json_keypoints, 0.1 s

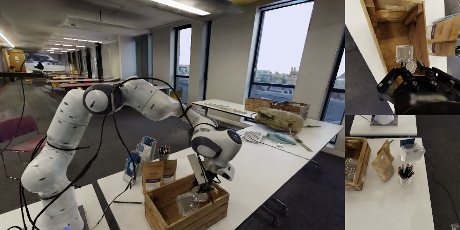R 533 -242 180, -6 44 -90, 26 87 41, 44. Camera 35 -720 720, 57 78 -27, 81 -58 2
{"arm": {"points": [540.8, -294.6, 288.2, 524.8, -270.1, 167.5, 541.6, -214.3, 193.5]}}

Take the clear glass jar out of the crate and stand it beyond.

{"arm": {"points": [543.1, -276.0, 292.2, 537.5, -242.3, 176.6, 550.8, -224.9, 183.3]}}
